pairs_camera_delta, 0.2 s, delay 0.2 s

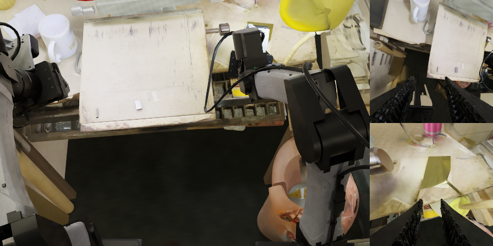R 170 -168 1001, 12 -35 93, 99 13 -8, 36. L -258 -59 736, 14 0 99, 93 -34 -13, 58. Camera 854, -2 -46 -89

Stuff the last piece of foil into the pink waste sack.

R: position x=-11 y=-27 z=+8 rotation rx=+3.3 ry=+3.2 rz=+1.9 grip=-1 | L: position x=+0 y=+0 z=+0 rotation rx=-0.1 ry=+0.0 rz=+0.0 grip=+1
